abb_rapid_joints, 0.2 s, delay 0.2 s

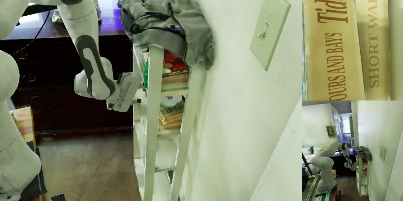R joints 50 66 -5 -105 -118 120 -48, 490 306 -123, 91 -18 -37, -35 13 -93, 61. Camera 174 -517 622, 30 69 -66, 92 -40 0
MoveAbsJ [49.6,65.7,-4.8,-105.3,-118.2,120.0,-47.9], vmax, fine, tool0;
g_MoveTo 61.2;

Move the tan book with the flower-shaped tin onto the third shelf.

MoveAbsJ [47.9,67.0,-6.2,-101.3,-118.2,123.1,-51.3], vmax, fine, tool0;
g_MoveTo 63.0;
